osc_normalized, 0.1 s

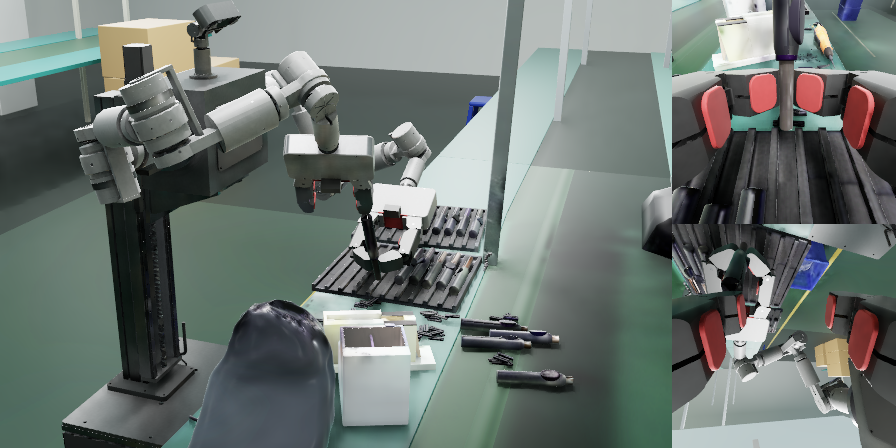R 358 -63 275, -20 72 -67, -97 -26 1, 106. L 426 20 94, -1 -92 -39, -100 4 -5, 2. Camera 935 -1681 852, -32 88 -34, 94 34 0

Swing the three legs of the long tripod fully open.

[0.004, -0.006, -0.021, 0.000, 0.000, 0.000, -1.00, 0.000, 0.000, 0.000, 0.000, 0.000, 0.000, 1.00]
